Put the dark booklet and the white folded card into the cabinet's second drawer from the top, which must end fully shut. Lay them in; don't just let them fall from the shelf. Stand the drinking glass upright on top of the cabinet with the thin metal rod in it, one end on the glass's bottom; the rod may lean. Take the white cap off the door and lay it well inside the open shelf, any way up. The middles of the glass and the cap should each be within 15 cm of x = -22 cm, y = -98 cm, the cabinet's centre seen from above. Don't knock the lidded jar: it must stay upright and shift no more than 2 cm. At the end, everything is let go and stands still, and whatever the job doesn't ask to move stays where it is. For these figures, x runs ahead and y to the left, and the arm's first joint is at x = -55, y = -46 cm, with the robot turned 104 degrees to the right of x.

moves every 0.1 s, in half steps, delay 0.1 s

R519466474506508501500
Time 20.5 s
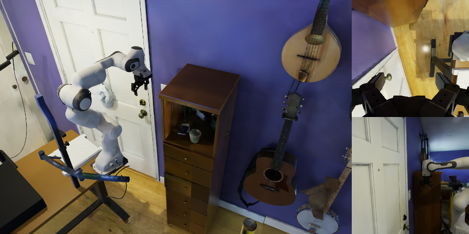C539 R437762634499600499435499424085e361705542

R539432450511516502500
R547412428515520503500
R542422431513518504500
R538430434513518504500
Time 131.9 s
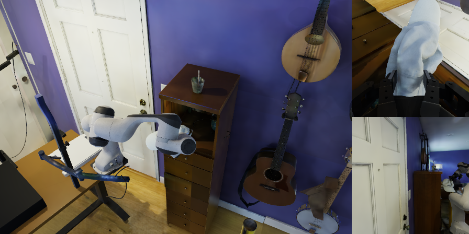C539 R499756516485559579433435536043e401727508

R501500494
R501500494
R501500496
hold
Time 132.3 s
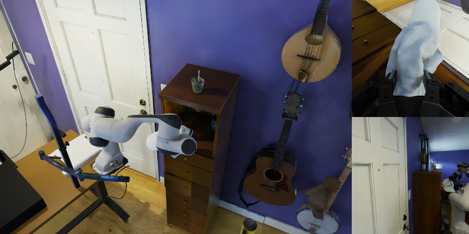C539 R499756516485559579433435536043e402727508

hold
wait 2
R528508507493506497490
R558518513488510492490
R571522521486508490490
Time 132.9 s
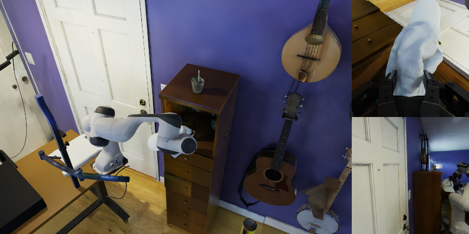C539 R505757517491564577433439542043e403727509

R562520527488506492490
R557516530492506491490
R555516534492506491490
R551518543495506497490
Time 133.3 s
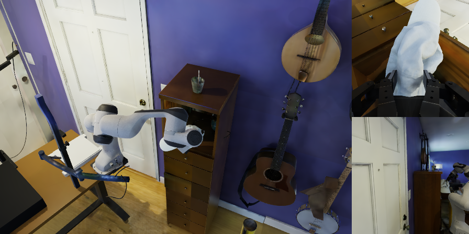C539 R517761522497569572431446549043e406726511

R544518551498508502490
R540518551501508504490
R538526548506512509490
R534534549510516519490
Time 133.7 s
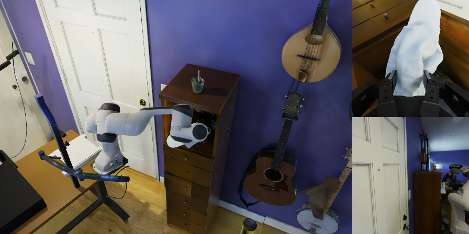C539 R527765534500569572437444554043e411726512

R526534538509512517490
R525536534511512516490
R524542532512516520490
R522540528511510516490
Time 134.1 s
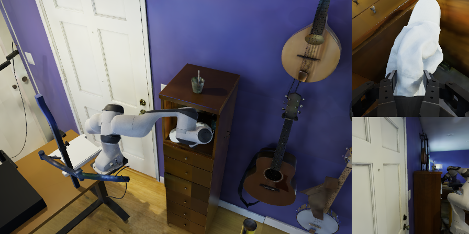C539 R531772541498565576450434555043e415728513

R522542528509510517490
R521540526510512519490
R514532520506508511490
R512530520506506511490
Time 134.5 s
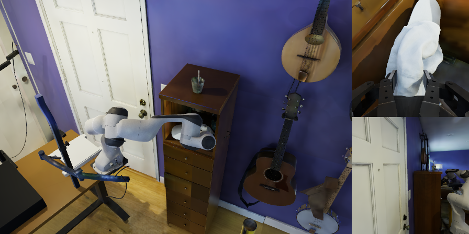C539 R535781547497559580463425554043e419732511

R509524517504508511490e511518492
R509526517506504509490
R510526512505504507490
R507516507503504507490
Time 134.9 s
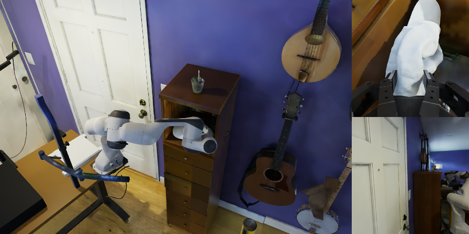C539 R537787550496556582471420553043e421736510

R505510507501504506490
R503512506
R502514502
R502516500
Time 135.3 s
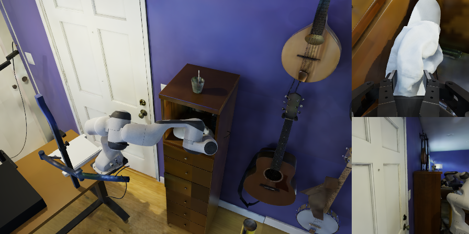C539 R538790551496556583475419553043e423737510

R502514502
R500514502
R500512502
R502508500
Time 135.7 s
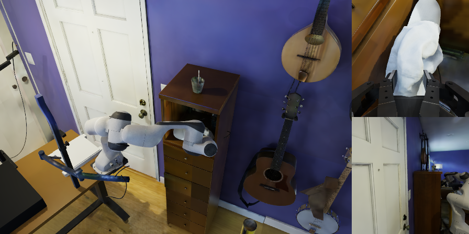C539 R538793552496556583475419553043e423738510

hold
hold
hold
hold
R500500500502500500519
